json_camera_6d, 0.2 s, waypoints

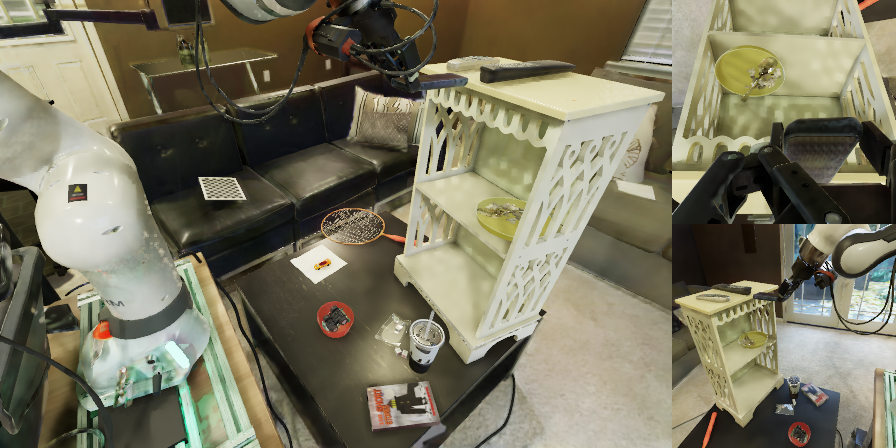R 128 -267 618, 54 49 68, -45 -52 73, 57. Camera 912, -2 -81 -59
{"arm": {"position": [0.128, -0.267, 0.618], "rotation": [-0.708, 0.703, 0.061, -0.451, -0.517, 0.727], "gripper": 0.057}}

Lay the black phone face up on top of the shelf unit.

{"arm": {"position": [0.172, -0.304, 0.551], "rotation": [-0.690, 0.715, 0.114, -0.412, -0.517, 0.750], "gripper": 0.016}}
